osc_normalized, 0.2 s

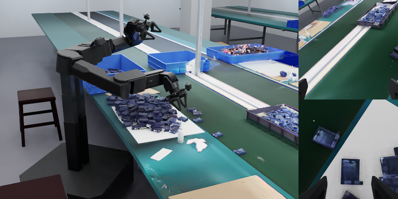R 623 -89 74, 49 -13 -86, -27 -96 -1, 55. L 340 302 389, 94 0 -34, -10 -95 -30, 99. Camera 1035 -1729 733, -32 88 -34, 94 34 0

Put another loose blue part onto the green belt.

[0.049, -0.030, -0.141, -0.001, -0.002, -0.030, -0.12, 0.000, 0.000, 0.000, 0.000, 0.000, 0.000, -0.98]
